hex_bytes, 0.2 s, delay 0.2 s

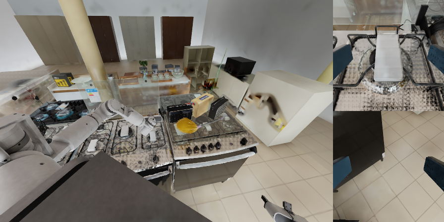R 602 794 191, 33 70 64, 89 0 -46, 94. L -144 681 797, -15 57 80, 98 0 18, 94. Base. Head 28 38. Camera 771, 0 60 80, 100 0 0

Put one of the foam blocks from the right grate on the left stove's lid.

8008008008008008000007C97F58908058037F53E1800800800800800
